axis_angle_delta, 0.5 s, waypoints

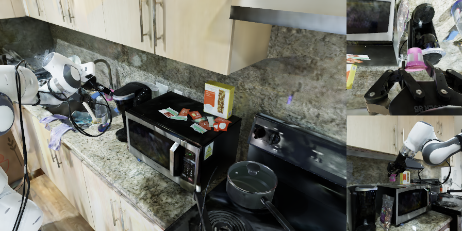R 650 66 387, 71 -24 -67, 32 95 0, 51. Camera -332 -715 925, 80 35 -48, 40 -92 0

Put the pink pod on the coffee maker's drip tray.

position: 2.8 8.2 -9.6; rotation: 0.16 0.75 -0.65 0.5; gripper: 1.1
